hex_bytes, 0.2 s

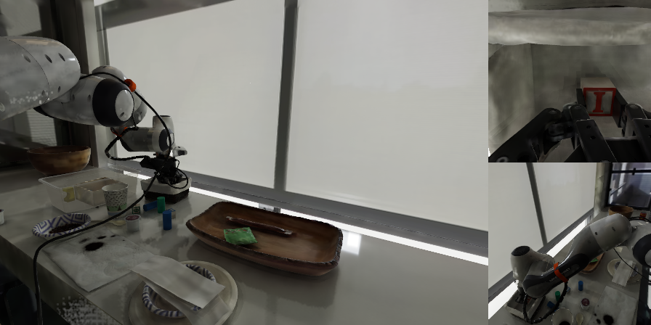R -333 372 1059, 0 98 18, -95 -5 31, 29. Camera 407, 1 21 98, 100 -3 0

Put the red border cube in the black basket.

8027FE7FB800800800FFF
